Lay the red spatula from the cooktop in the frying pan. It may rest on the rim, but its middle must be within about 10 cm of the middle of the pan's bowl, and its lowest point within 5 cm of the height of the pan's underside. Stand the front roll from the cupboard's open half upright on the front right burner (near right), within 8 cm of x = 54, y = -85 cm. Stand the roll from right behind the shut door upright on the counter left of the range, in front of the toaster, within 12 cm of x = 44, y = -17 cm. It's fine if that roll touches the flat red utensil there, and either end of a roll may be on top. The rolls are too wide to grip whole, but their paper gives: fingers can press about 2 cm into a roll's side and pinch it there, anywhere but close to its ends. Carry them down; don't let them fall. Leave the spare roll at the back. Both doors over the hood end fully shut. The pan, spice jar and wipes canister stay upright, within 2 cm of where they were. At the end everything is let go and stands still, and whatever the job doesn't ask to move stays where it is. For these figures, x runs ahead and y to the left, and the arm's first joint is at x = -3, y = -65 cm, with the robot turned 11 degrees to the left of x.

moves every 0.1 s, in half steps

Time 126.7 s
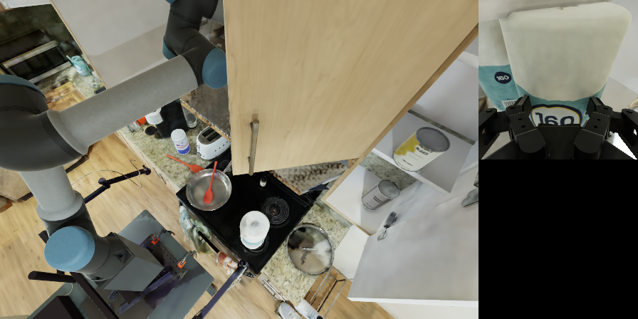C558 R529587404587546517519501402066

R512506500
R512506500
R512506500
R512508500
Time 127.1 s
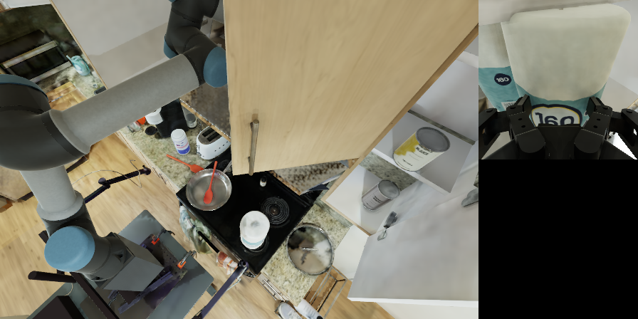C558 R530587405587547517519500402065

R510508498
R510508498
R508510498
R506510498
R506510498
R506510498
R506510498
R506510498
R504510498
R504510498
R504510498
R504510498
R504510498
R504510498
R504510498
R504510498
R504510498
R504510498
R504510498
R504510498
R504510498
R504510498
R494508494500512502490
R482504491500522502490
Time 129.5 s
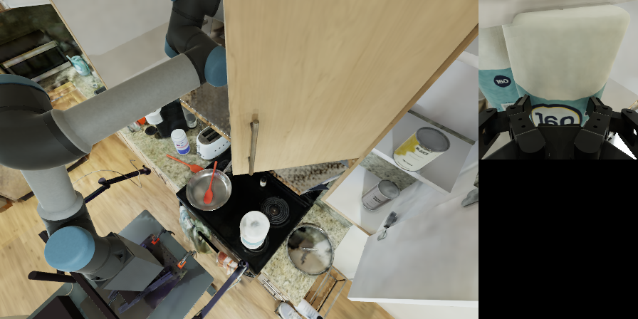C558 R531586405587547517519500402065

R474502489500528502490
R468502491498540500490
R464500493498548500490
R472502495498540500490
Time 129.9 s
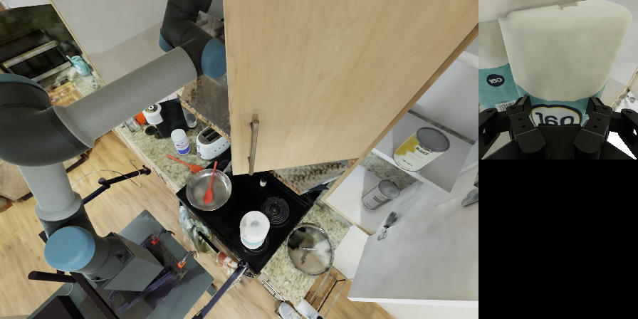C558 R528587404588547503503500400065

R478502497500530500490
R486502498500518498520
R492500500500508498520
R496500500500504498520
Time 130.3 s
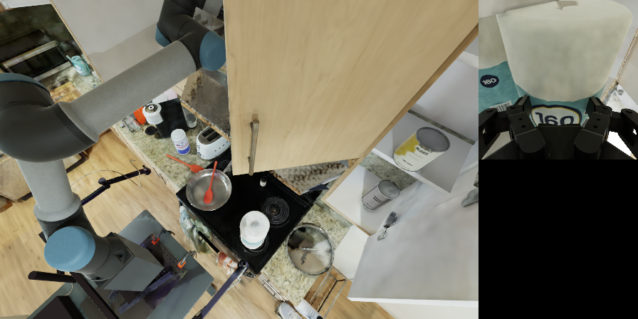C558 R526588403588547494494500400068

R498498500500502500520
R498498500500500500514
hold
hold
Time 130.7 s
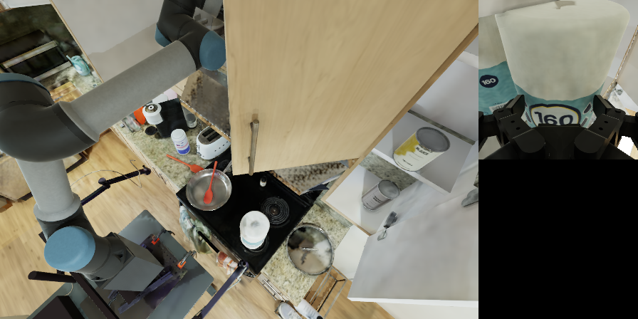C558 R525588403588547494493500400085

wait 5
R488498498
R478498495500496500500
R470498493500494500500
R466498493500492500500
R466498493500492500500
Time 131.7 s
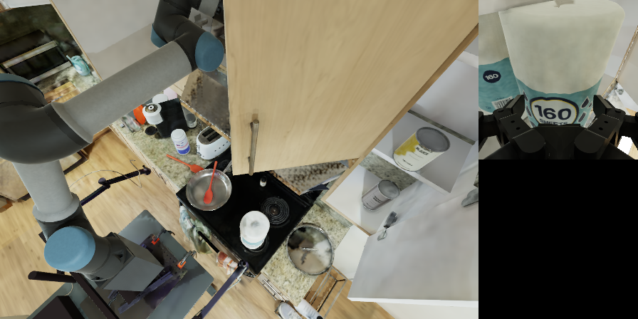C558 R522587403588547496496500400085

R466498493500492500500
R472500495500494500500
R478500491500492500500
R482500489500488500500
